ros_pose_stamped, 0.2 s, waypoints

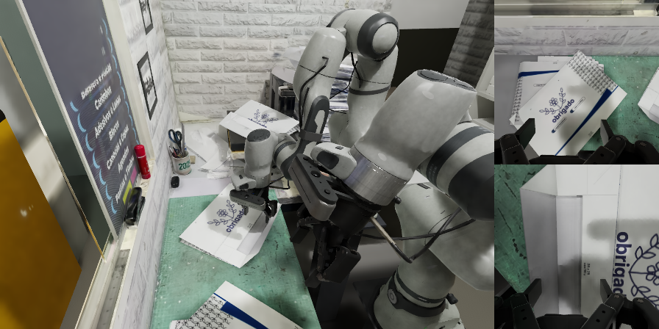R 334 -181 68, 1 -4 -100, 82 -57 3, 81. L 342 274 392, 45 0 -89, -1 -100 -1, 88. Camera 482 582 810, -12 -83 -55, -99 14 0
right_pose: {position: {x: 0.3345, y: -0.1808, z: 0.0675}, orientation: {x: 0.886, y: 0.463, z: -0.005, w: 0.019}}
right_gripper: {position: 0.0812}
left_pose: {position: {x: 0.3417, y: 0.2737, z: 0.3917}, orientation: {x: -0.973, y: 0.005, z: -0.232, w: 0.003}}
left_gripper: {position: 0.0880}

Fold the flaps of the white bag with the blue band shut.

right_pose: {position: {x: 0.3039, y: -0.1596, z: 0.0635}, orientation: {x: 0.886, y: 0.463, z: -0.008, w: 0.017}}
right_gripper: {position: 0.0859}
